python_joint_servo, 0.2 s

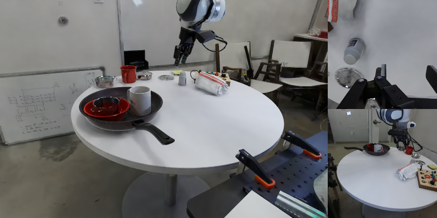R joints -24 40 18 -94 -9 146 -30, 739 -88 148, 23 7 -97, -43 90 -3, 62. Camera -36 470 399, 76 -46 -46, -51 -86 2
arm.servo_j([-0.413, 0.703, 0.312, -1.644, -0.156, 2.546, -0.522])
arm.gripper.move(0.062)

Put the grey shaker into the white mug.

arm.servo_j([-0.467, 0.781, 0.344, -1.521, -0.109, 2.514, -0.601])
